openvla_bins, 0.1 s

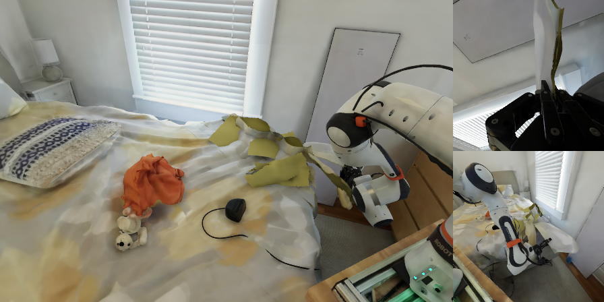R 571 57 1151, -3 -62 79, -43 72 55, 7. Camera 712, 4 -83 -56

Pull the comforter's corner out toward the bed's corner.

128 128 128 128 128 128 0
